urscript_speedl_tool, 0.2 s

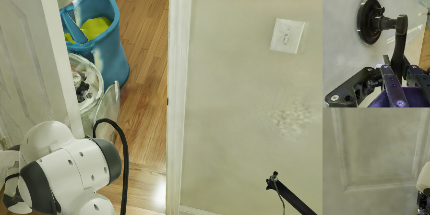R -349 1446 851, 40 87 30, -65 50 -58, 21. Camera 1538, 0 77 63, 100 0 0

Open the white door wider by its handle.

speedl(in_tool([0.006, -0.219, 0.127, 0.01, -0.17, -0.32]), a=5)
rq_move(255)
